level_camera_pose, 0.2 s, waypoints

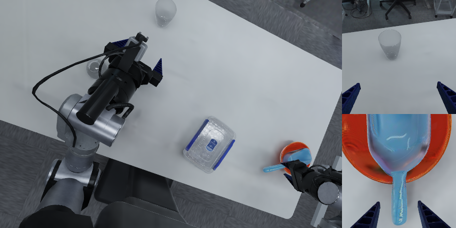R 628 757 -263, 17 98 5, 30 0 -95, 51. L 20 594 173, 43 55 72, 86 0 -52, 103. Camera 852, 16 99 -3, 99 -16 0
R657689184517598505530500405051 L505649293543555572586500448103

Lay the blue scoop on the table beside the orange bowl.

R657696184517598505530500405050
